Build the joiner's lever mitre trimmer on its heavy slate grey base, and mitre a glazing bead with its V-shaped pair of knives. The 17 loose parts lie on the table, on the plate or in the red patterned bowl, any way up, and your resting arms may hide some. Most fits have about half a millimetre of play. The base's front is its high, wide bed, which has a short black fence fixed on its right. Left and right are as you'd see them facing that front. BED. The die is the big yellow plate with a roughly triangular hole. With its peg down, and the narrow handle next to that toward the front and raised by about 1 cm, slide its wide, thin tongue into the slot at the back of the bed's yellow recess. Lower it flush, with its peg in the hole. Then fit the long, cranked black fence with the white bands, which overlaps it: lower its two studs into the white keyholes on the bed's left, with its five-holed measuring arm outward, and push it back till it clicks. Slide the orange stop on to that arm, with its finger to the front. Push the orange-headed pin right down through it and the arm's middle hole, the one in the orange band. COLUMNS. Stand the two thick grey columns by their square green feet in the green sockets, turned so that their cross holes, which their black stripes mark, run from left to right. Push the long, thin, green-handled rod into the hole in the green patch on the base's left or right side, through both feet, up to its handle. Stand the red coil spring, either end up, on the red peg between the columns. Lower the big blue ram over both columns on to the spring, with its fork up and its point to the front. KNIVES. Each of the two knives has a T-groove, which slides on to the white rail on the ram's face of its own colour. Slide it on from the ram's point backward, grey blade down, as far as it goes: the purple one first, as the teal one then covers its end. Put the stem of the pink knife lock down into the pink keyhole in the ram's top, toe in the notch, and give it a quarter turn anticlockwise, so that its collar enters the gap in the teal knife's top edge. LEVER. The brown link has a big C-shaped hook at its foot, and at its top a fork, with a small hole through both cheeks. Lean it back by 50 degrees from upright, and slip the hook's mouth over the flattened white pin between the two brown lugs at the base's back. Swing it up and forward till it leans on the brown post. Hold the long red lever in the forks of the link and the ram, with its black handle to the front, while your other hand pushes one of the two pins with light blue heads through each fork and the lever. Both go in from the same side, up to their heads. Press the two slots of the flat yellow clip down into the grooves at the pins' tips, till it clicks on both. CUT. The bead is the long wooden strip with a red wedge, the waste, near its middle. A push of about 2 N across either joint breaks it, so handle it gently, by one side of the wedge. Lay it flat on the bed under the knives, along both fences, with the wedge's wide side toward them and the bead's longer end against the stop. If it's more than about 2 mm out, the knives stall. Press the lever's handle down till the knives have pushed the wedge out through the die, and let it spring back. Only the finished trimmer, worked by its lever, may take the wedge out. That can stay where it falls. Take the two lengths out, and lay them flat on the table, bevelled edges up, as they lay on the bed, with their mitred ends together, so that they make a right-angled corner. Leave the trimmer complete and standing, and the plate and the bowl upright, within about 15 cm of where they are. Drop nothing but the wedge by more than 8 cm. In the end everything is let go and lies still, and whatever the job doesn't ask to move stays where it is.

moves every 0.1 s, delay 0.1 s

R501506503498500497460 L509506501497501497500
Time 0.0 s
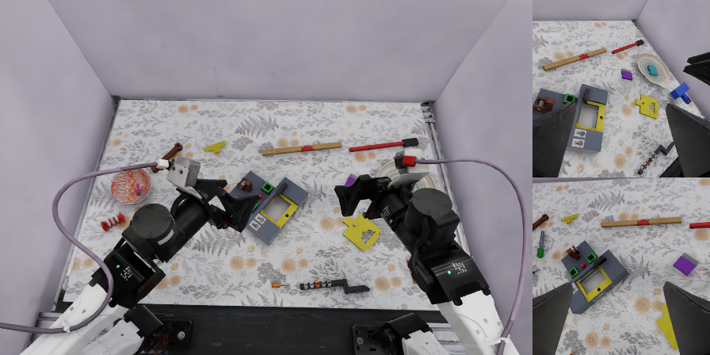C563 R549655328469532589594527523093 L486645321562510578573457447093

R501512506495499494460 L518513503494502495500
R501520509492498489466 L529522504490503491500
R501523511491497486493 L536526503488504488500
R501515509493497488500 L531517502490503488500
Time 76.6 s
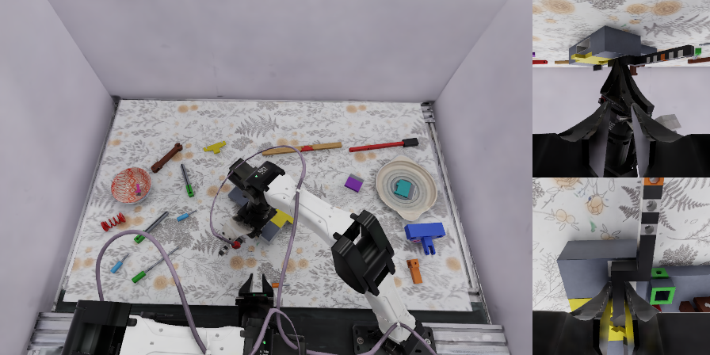C563 R493713324479596482422495563012 L494695283501577564400500501022

R449477543519497521490
R448476544520497522490
R448475544520497522490
R446475546521496523490
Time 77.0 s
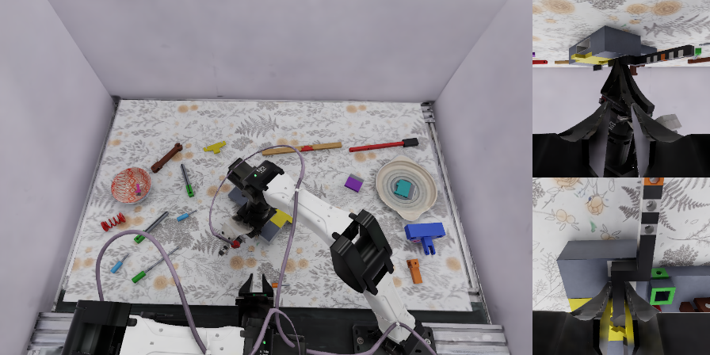C563 R493713324479596481422496563012 L494695283501577564400500501022

R446475546521496523490
R447475546521496523490
R447475545521496523490
R447475545521496524490
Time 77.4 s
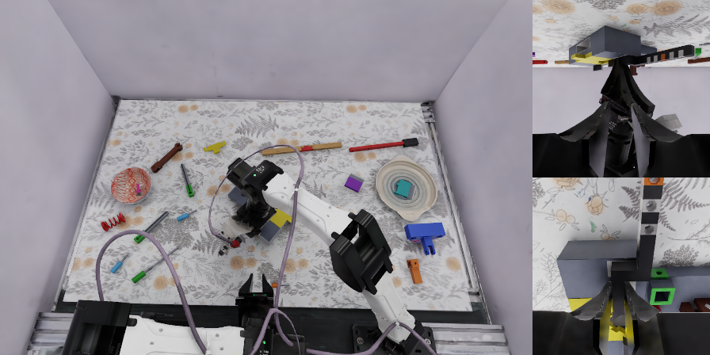C563 R493713324480596481422496563012 L494695283501577564400500501022

R447475545521496524490
R447475545521496523490
R447475545521496523490
R447475545521496524490
R447475545521496524490
R447475545521496523490
R447475545521496523490
R447475545521496523490
R447475545521496524490
R500500500500500500490
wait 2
R498499502
R496499504500500500490
R493499505499500499490
R492499507
R492499506
R493499506
R493499506
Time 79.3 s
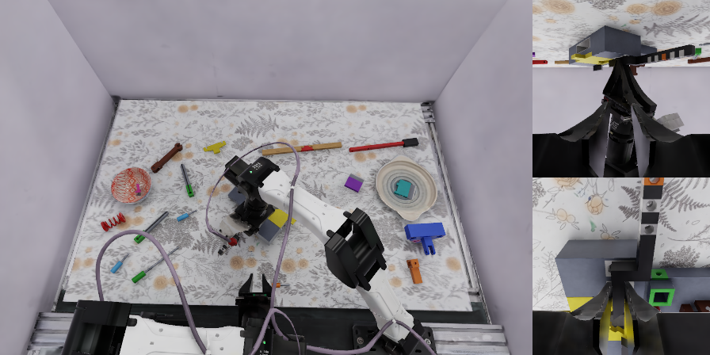C563 R493713324482596478422500563012 L494695283501577564400500501022

R493498506
R493499506
R493499506
R493499506
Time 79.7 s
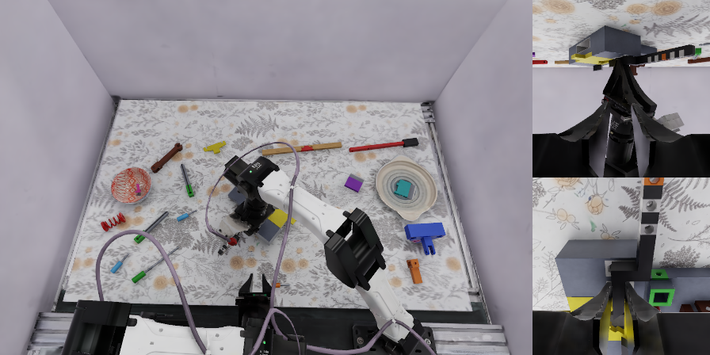C563 R493713324483596478422500563012 L494695283501577564400500501022

R493499506
R493499506
R493499505502500502490
R491498504504499505490
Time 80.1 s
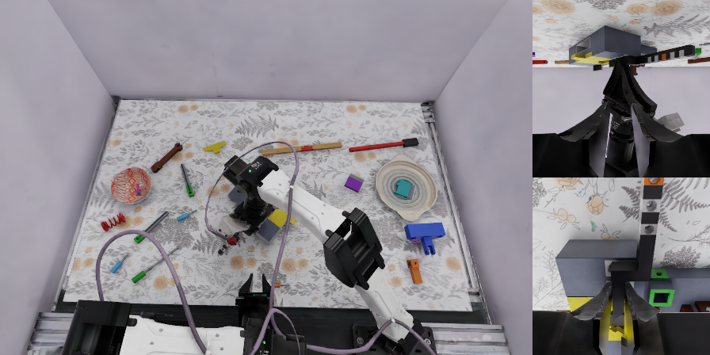C563 R493713324483596478422501563012 L494695283501577564400500501022

R488497503505498508490
R486497502506498511490
R484496501507498513490
R482496503507497512490
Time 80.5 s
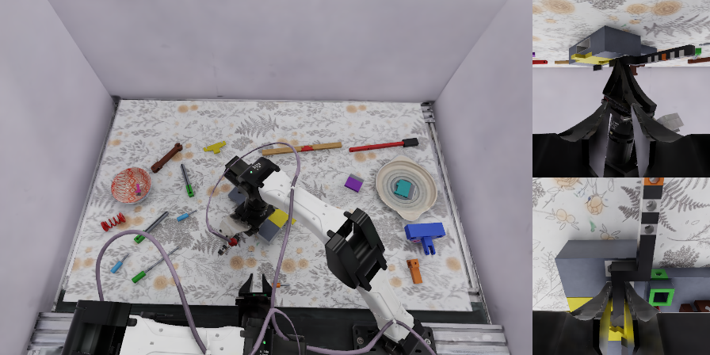C563 R493713324481596479422498563012 L494695283501577564400500501022

R480495504506497512490
R478495505505497511490
R476494506506497511490
R474493507506497512490
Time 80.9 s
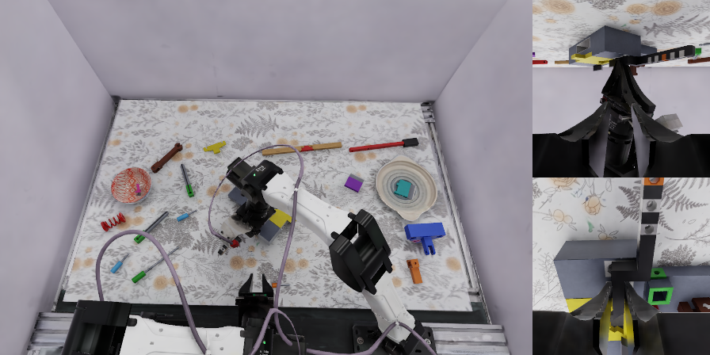C563 R493713324479596481422495563012 L494695283501577564400500501022

R472492508507496513490
R470491510507496514490
R468490511508496515490
R468490511508496515490
R468490511508496515490
R468490511508496515490
R468491511508496514490
R468490511508496515490
R468490511508496515490
R468490511508496515490
R468490511508496515490
R468489513508496515490
R468488514509496515490
R467486516509496515490
R467484518510497515490
R466483520510497516490
R465481521511497516490
R464479523511497516490
R463478524512497516490
R462477526513497517490
R461476527514496518490
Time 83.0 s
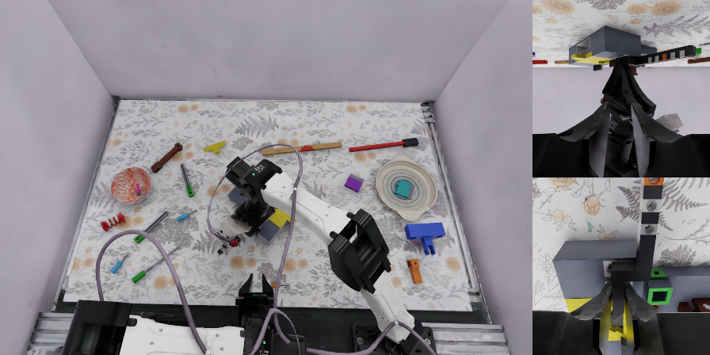C563 R492713324480596481423496563012 L494695283501577564400500501022

R460475528514496519490
R459474530515496519490
R457473531516496520490
R456472533517496521490
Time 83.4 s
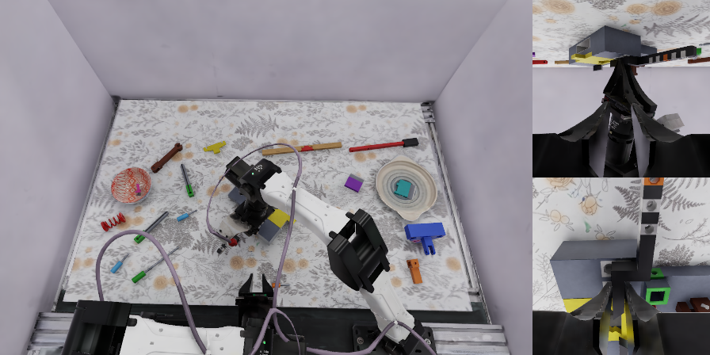C563 R492713325479596481423496563012 L494695283501577564400500501022

R455471534517496521490
R453470536518496522490
R452469538519496523490
R451468539520495523490
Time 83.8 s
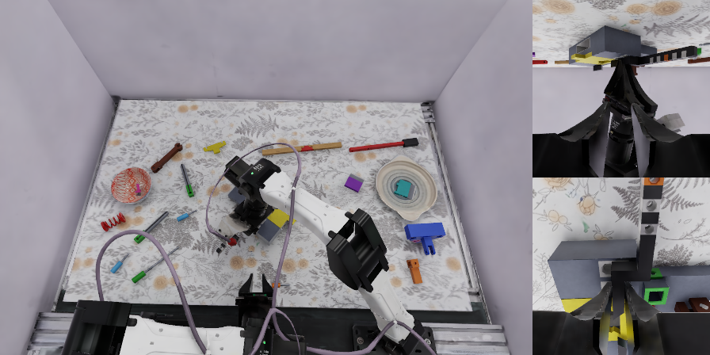C563 R492713325479596481423496564012 L494695283501577564400500501022

R451468539520495523490
R451468539519495523490
R452468539519495523490
R452468538520495523490
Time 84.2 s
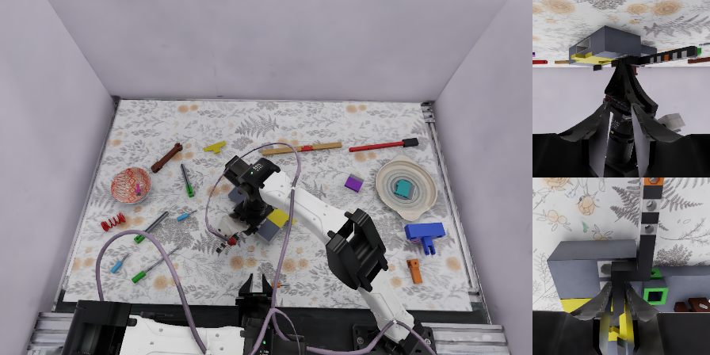C563 R491713325480596481423496564012 L494695283501577564400500501022

R452468538520495524490
R452468538520495524490
R452468538520495524490
R452468538520495524490
R456471534518496521490
R460474532516496519490
R464476529515496517490
R467479526513497515490
R471481523511497514490
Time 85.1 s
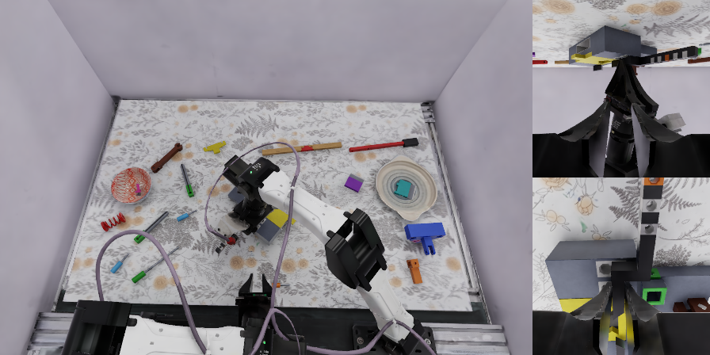C563 R491713326480596481423496564012 L494695283501577564400500501022

R475484520510497512490
R478487517509497510490
R482489514507498508490
R482489515507498508490
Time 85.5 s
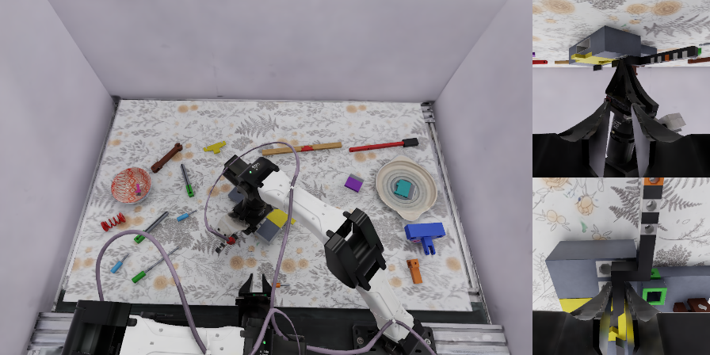C563 R491713326480596480423497564012 L494695283501577564400500501022

R485491512506498507490
R487493511505498506490
R489494509504498505490
R491495507503498504490
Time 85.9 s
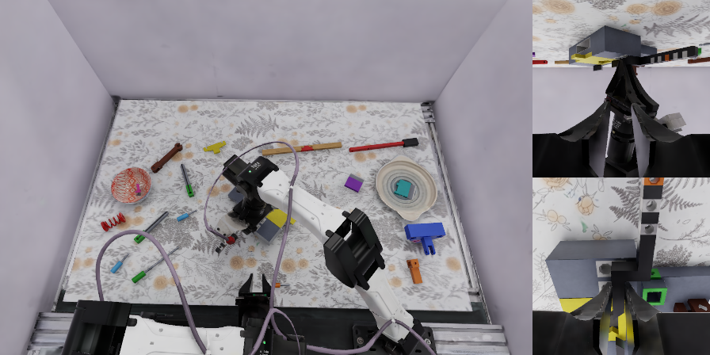C563 R491713326481596480423498564012 L494695283501577564400500501022

R493497506503498503490
R495498504502498502490
R496499503502499501490
R496499503
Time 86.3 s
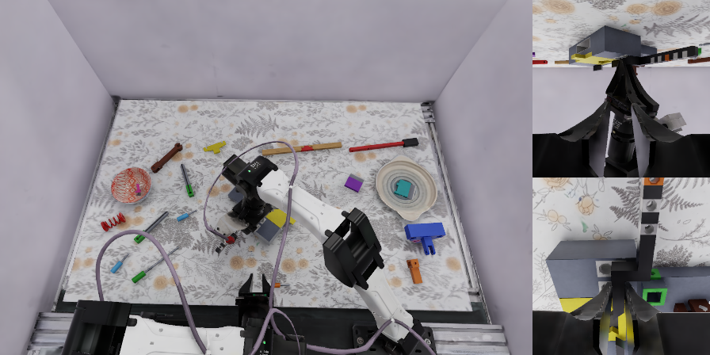C563 R491713326481596479423498564012 L494695283501577564400500501022

R496499503
R496499503
R496498503
R496499503
R496499503
R496499503
R496499503
R497499502501499502517
R497499500501500501517
R497499500501500501516
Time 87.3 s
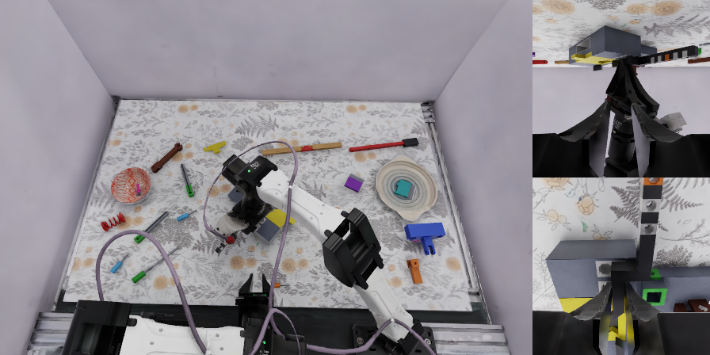C563 R491713326481596481423497563019 L494695283501577564400500501022

R502499496
R503499495
R503499495
R503499495
R503499495
R503499495
R503499495
R503499495
R503499495
R503499495
R503499496
R503499496
R503499496
R502499496
R501499497
R501499497
R501499497
R501499497
R502499498
R502499498
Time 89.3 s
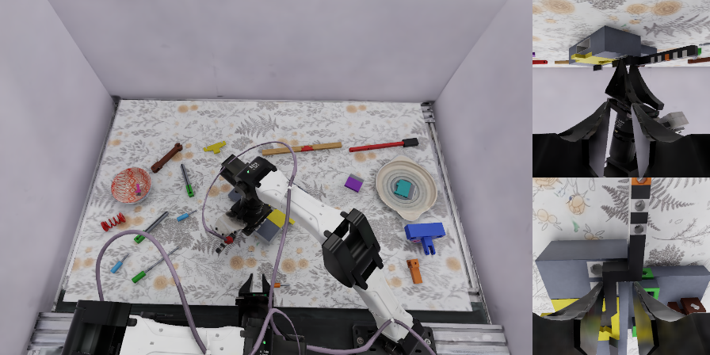C563 R490713327480596482422496563029 L494695283501577564400500501022

R502499499
hold
hold
hold
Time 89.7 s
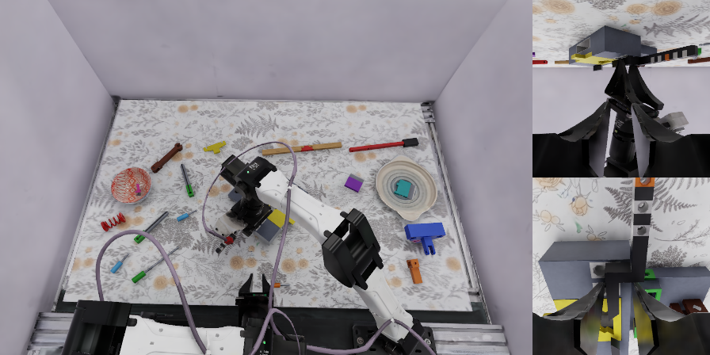C563 R490713326481596481422497563029 L494695283501577564400500501022

hold
R501494503 L496500505499496499500
R501490505 L491500509498491499500
R502484506 L485500514496485497500
R501478509 L480499518494480496500
R501477509 L477498519493476494500
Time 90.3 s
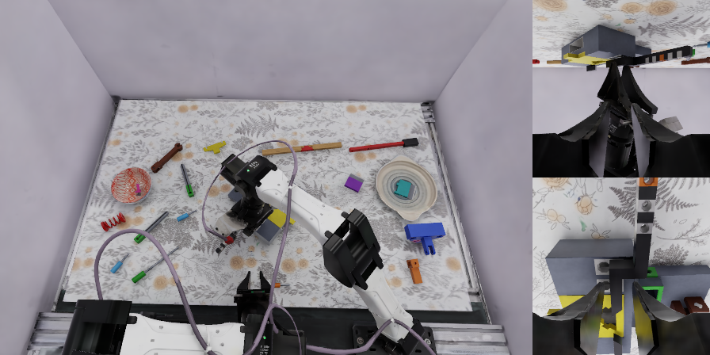C563 R490711326481596481422497563029 L492696286497577563400500495022

R503479508 L476497519493474493500
R506483510500500501500 L474498517493473493500
R509487512500501500500 L473498515493473493500
R512491515500503500500 L472498513493472493500
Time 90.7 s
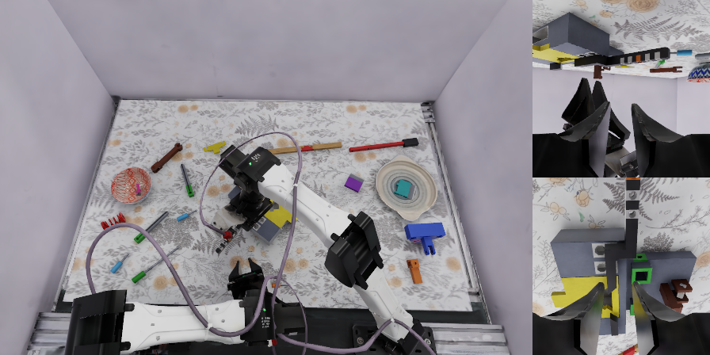C563 R490703327479596482423495564029 L485695293487581557404505471022

R513491517501504501500 L472498511493472493500
R516493519501506501500 L472498509494471492500
R519491521501508502500 L472499507494471492500
R524488523502511502500 L472499505494471493500
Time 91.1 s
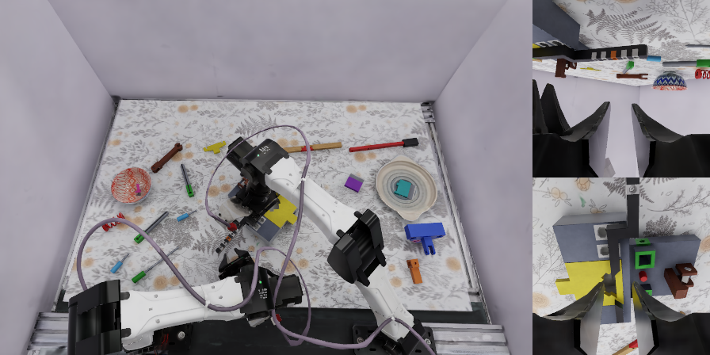C563 R494701330478596483426495567029 L477695298477585548416508447022

R529484523502513502500 L473498504494471492500
R535480523502515503500 L474497503495472493500
R538477525504517504500 L475498501495472493500
R529480520504514504500 L481498499496479494500
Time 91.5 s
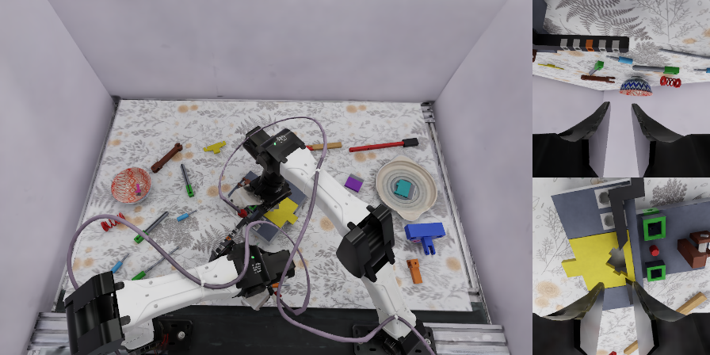C563 R504699336477596484435496576029 L469695301470588537433509426022

R530482520504514504500 L484498498497480494500
R530484521504515504500 L485498497497481495500
R534487521504516503500 L485497498497480494500
R538485521504518503500 L484497499497479494500
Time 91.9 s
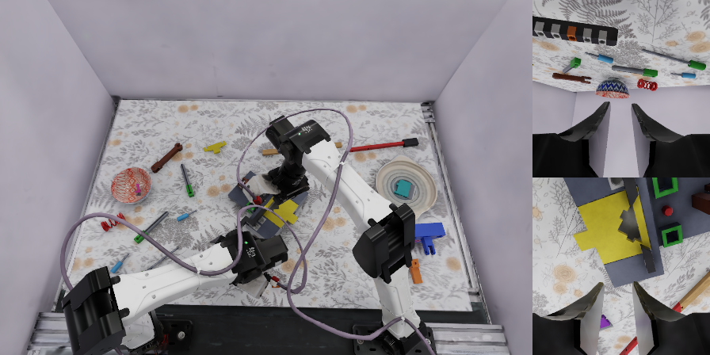C563 R515695338474596487447497585029 L464695301467590529448509415022

R541484521505519504500 L484497498497479494500
R540484519505518504500 L485497497497480495500
R541485516505518503500 L486497496497479495500
R541486515505519503500 L486497496498479495500
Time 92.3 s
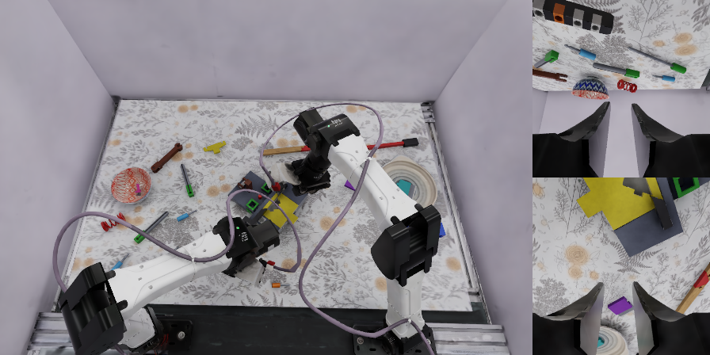C563 R528692341472596492463497593029 L459695302465591521465509407022

R539489513505518503500 L486497495498479495500
R541490510505519503500 L486498495497479495500
R542490509505519503500 L486498494497478495500
R539491508505518503500 L488497495498479495500
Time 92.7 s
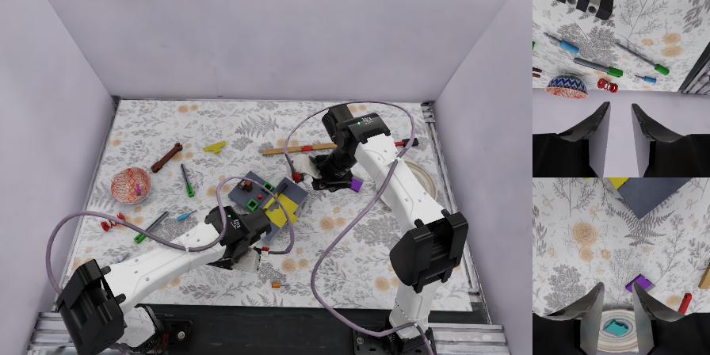C563 R542690341471596498481497598029 L455695302465593514483508402022

R539491507505519503500 L489497494498478495500
R540493505505520503500 L489497494498478495500
R536495504505518503500 L490497494498479495500
R538495501505519503500 L490498493497479495500
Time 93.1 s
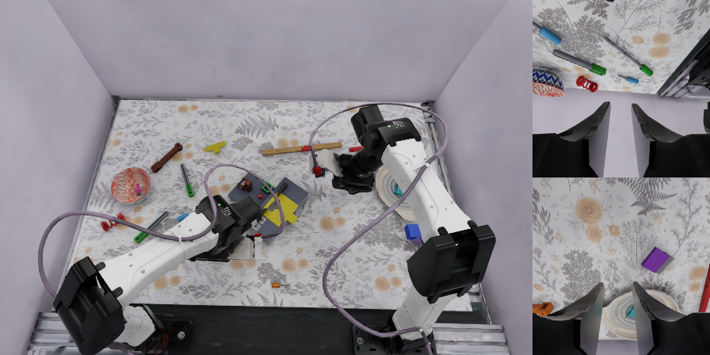C563 R555688339470595503500497600029 L451695302466594506502507400022

R539496500505519503500 L490498493497478495500
R535497500505517502500 L492498493498480495500
R536498498505519502500 L492497493498478496500
R536499496505520502500 L492497492498477496500
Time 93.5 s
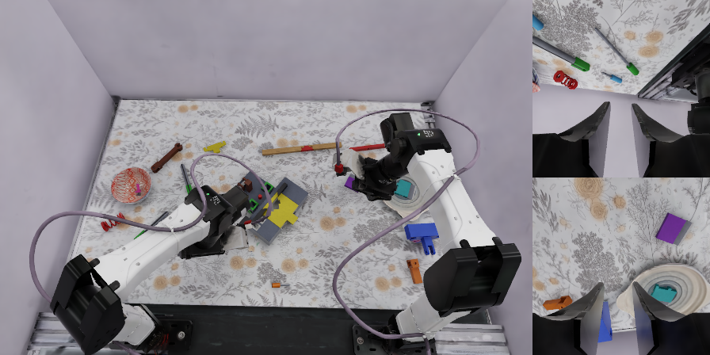C563 R566688335469595509519497598029 L447695301467595499520506402022

R532500496505518502500 L493497493498479496500
R534500494505519501500 L493498492497478496500
R534502492506520501500 L494498492497477495500
R529503494505517501500 L495497493497480496500
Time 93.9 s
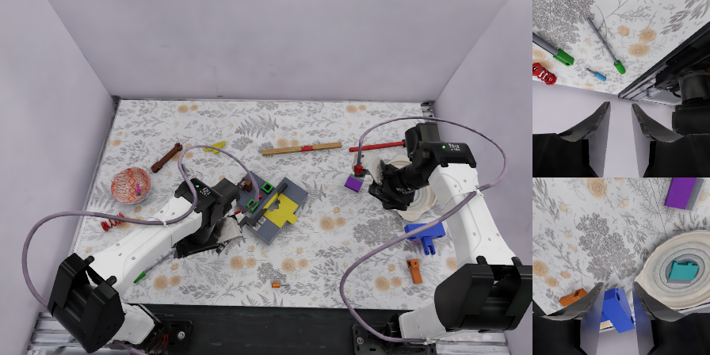C563 R576688329471594515537497593029 L444695300470595492538504408022

R531505491505519501500 L495497493498478496500
R532505491506520501500 L496498492497477496500
R527506492505517501500 L497498493497480496500
R527506491505518501500 L497498493497479496500
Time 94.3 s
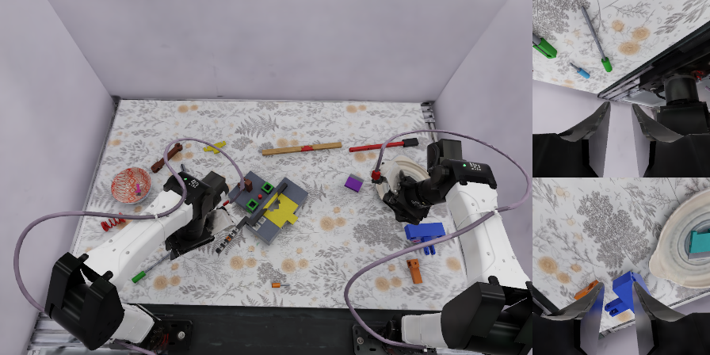C563 R585691322473594520554498584029 L441695299475596486555502416022

R523505494506517500500 L498498493497480496500
R522508492505516500500 L498498493497481496500
R519505497505513500500 L500498494498485497500
R516504501505511500500 L501498495498486497500
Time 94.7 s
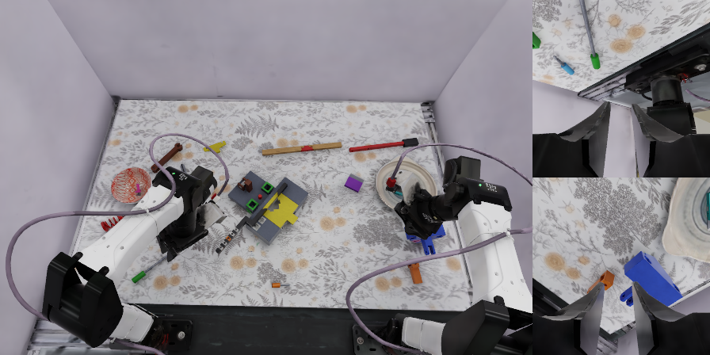C563 R590693315475594524567499574029 L439695298479596481568500427022

R514504502505509499500 L502498495498488497500
R514505501504509499500 L500498495497487497500
R513504501504508499500 L501497495497489497500
R513502503505507499500 L501497495497490497500
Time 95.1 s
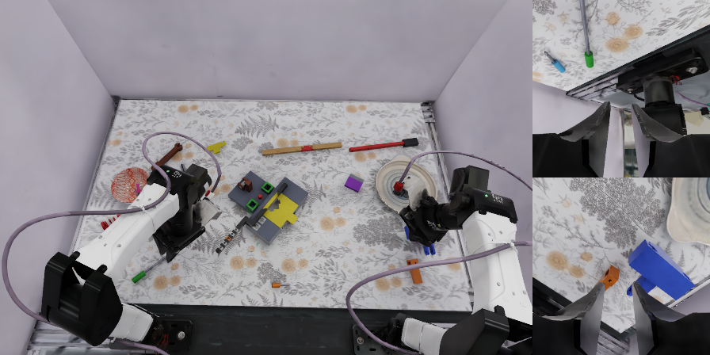C563 R593695312477593527574499568029 L439695298482596479574499433022

R512503504504507499500 L502498496498491497500
R512503504504506499500 L502498496498491498500
R511503504504506499500 L501498497498491498500
R510502505504505499500 L502498497498492498500
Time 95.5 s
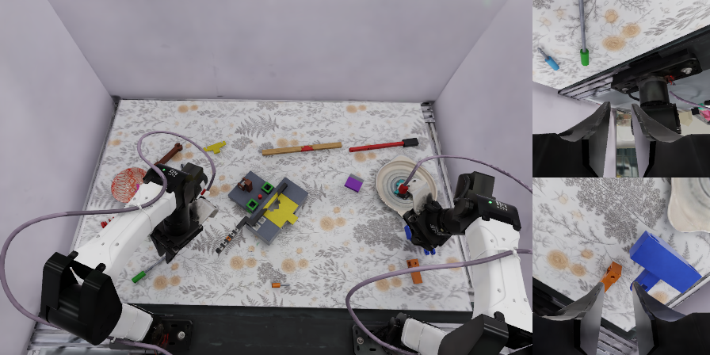C563 R594696309478593528577499563029 L438695297484596477578498438022

R509501507504504498500 L502498497498493498500
R508499509504502498500 L502498497498495498500
R507500510504501498500 L503498497498496498500
R507500510504501498500 L502498497498496498500
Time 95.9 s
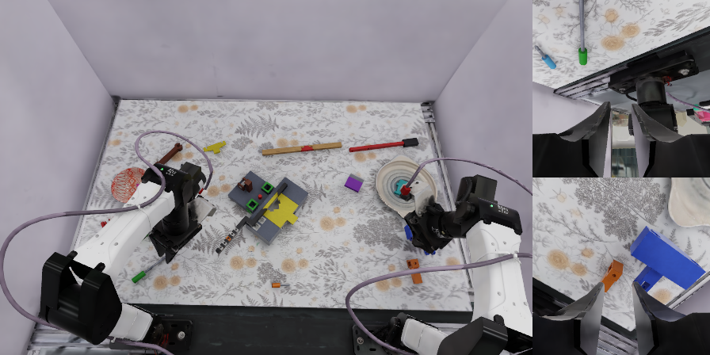C563 R595696308478593529579499561029 L438695297485596476580498440022

R507500510504501498500 L502498498498496498500
R507500508503501498500 L502498499499498498500
R505500506
R503501503
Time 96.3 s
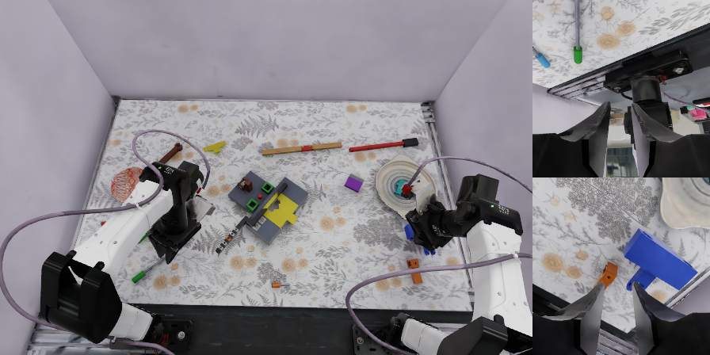C563 R596696310480593532580496560029 L438695296487596474582496443022

R502501501
hold
hold
hold
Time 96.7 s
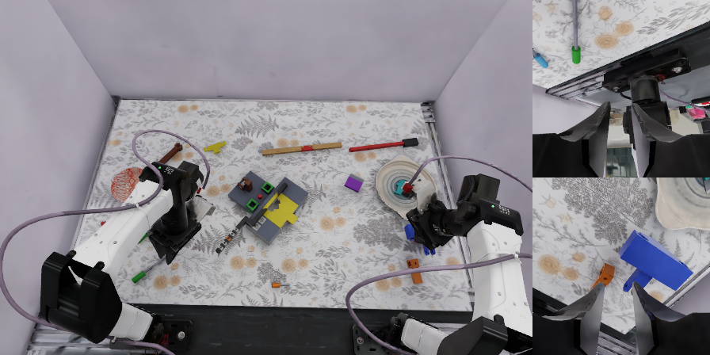C563 R596696311480592533580495560029 L439695296488596474582495443022

R506507487499507501500 L497500499499492500500
R512512475499515501500 L495500498498484499500
R514517468499519502500 L494500497498477498500
R512514469501520501500 L494500496497474498500
R510512476503518500500 L497501496496473498500
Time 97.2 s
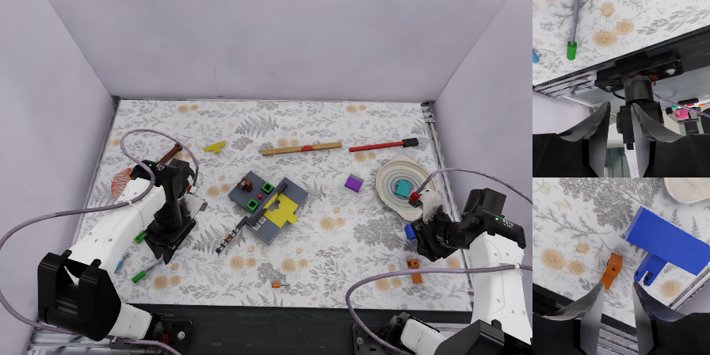C563 R599701303482593533587499549029 L437694296493596472589494456022

R508513479503517500500 L498501495496473498500
R507515480502516500500 L498501496495473498500
R506515481502516500500 L499501495495473498500
R505515483502515500500 L499501495494472497500
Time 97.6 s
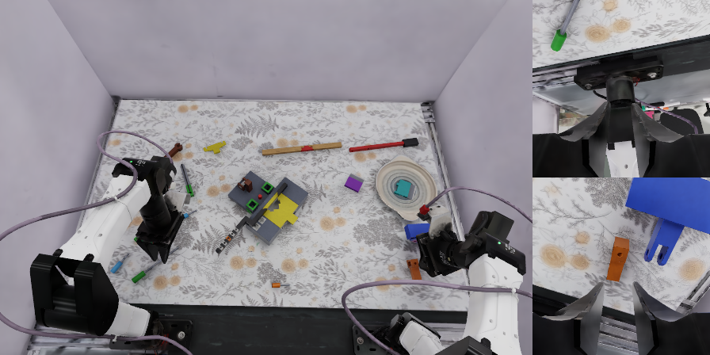C563 R601706295487592536594500533029 L435694296503595469598491481022

R504514485502514500500 L499502496494472497500
R504512488502512499500 L499502496494472497500
R503512490502510499500 L500503495493472497500
R503511492502508499500 L500503495493472497500
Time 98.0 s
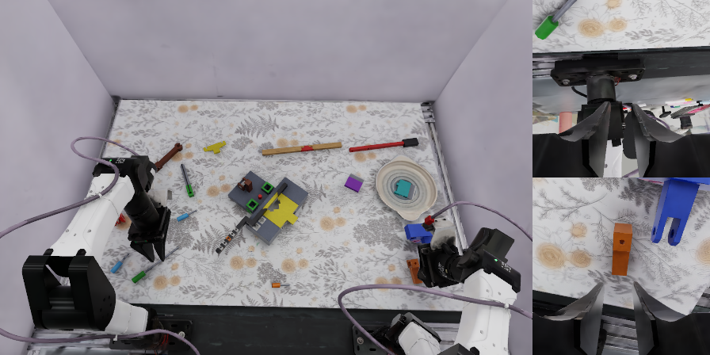C563 R602711290491592538598501520029 L433694296514594468599489509022

R503511494502506499500 L501503495492472496500
R503506498502504499500 L500503496492472496500
R502502500502502499500 L501503496492473496500
R502499502 L501504496491473495500
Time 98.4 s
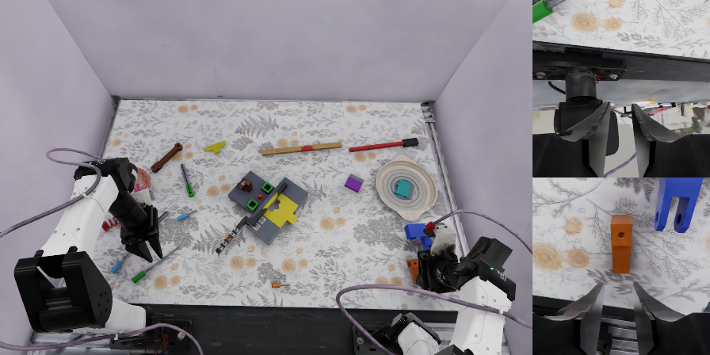C563 R602715287493592538599502514029 L431694297525592470592487536022

R501499502 L501504497491473495500
R501499502 L500504498491472495500
L500503499492472495500
L500503500492473494500
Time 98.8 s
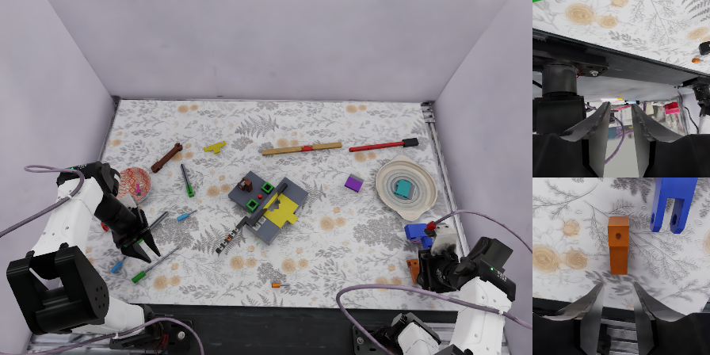C563 R602714288494592539599501513029 L430694297535589473579487560022

L500503501492473494500
L499503502492473494500
L499504503492473494500
L498504503492473493500
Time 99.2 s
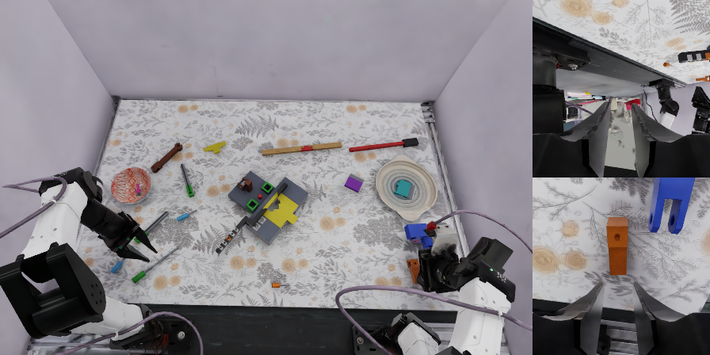C563 R603714288494591540599500513029 L428694298545586478560489580022

L497505504492472493500
L496505505493473493500
L496505505493474493500
L499504504495481494500
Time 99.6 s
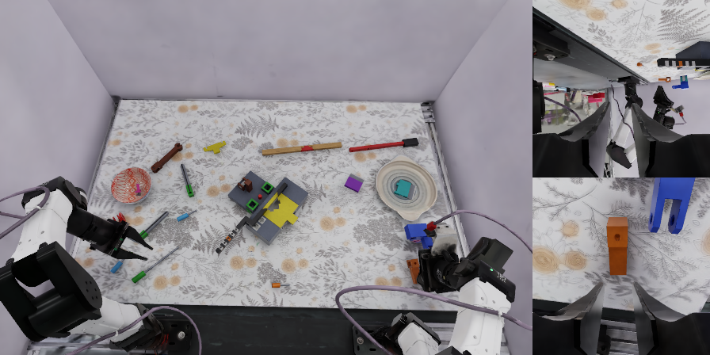C563 R603714288494591540599500513029 L425694299554583486536493593022

L500504504495483494500
L500504503496484494500
L499504503496484494500
L498504502496485495500
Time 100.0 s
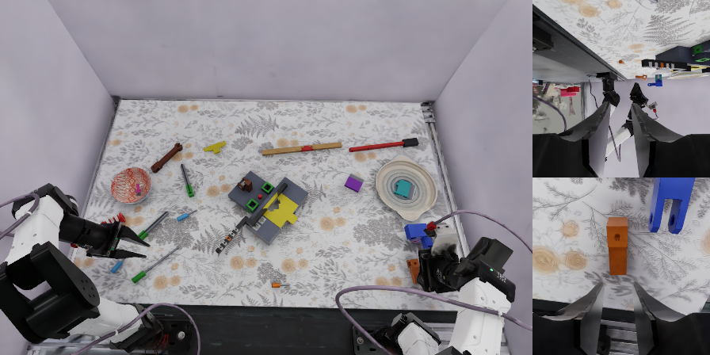C563 R603714288494591540599500513029 L424695300559580492519495598022

L499504503496488495500
L500504502497489495500
L501504501497491495500
L501504501497492496500
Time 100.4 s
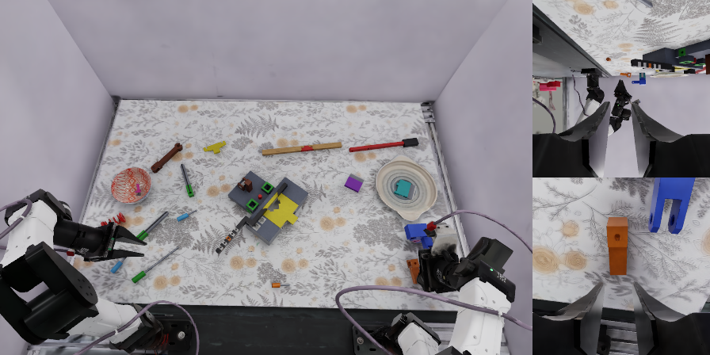C563 R603714288494591540599500513029 L422695301562578497507498600022

L502504500498494497500
L503504500499496497500
L504504499499497497500
L504503500499498498500
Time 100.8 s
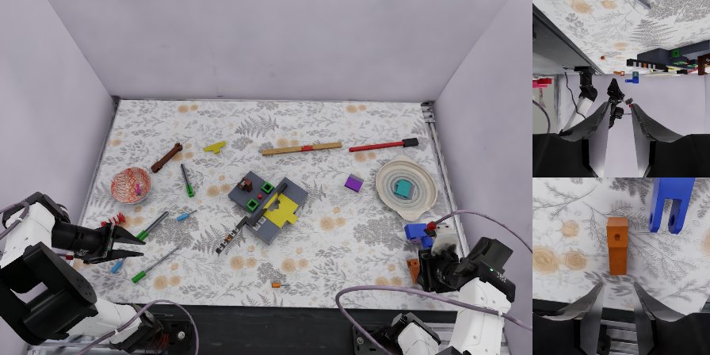C563 R603714288494591540599500513029 L422695301563578499503499600022

L504503499
L503502499
L502502500
hold
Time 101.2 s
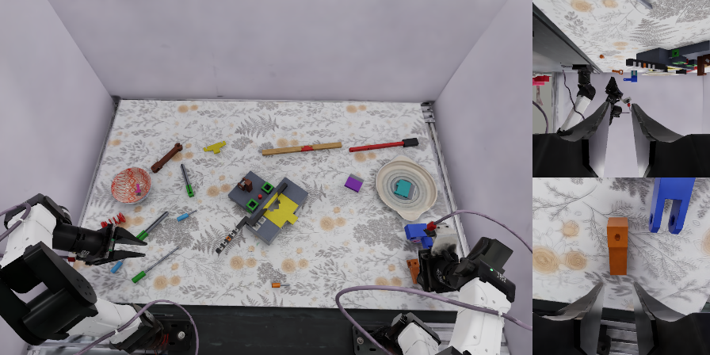C563 R602714288494591540599500513029 L423696301564577499501500600022

hold
hold
hold
hold
R499504502500500500514
